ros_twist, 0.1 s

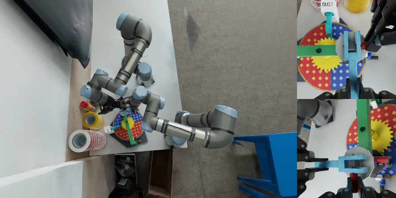R 297 -67 300, -43 32 -84, 86 -12 -49, 13. L 233 -26 302, 27 -3 -96, -13 -99 -1, 13. Camera 219 244 1429, -11 -24 -96, -91 42 0

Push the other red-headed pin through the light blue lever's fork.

right_twist: {linear: {x: 0.001, y: 0.007, z: -0.001}, angular: {x: 0.00, y: 0.00, z: 0.00}}
right_gripper: {position: 0.000}
left_twist: {linear: {x: 0.000, y: 0.000, z: 0.000}, angular: {x: 0.00, y: 0.00, z: 0.00}}
left_gripper: {position: 0.000}
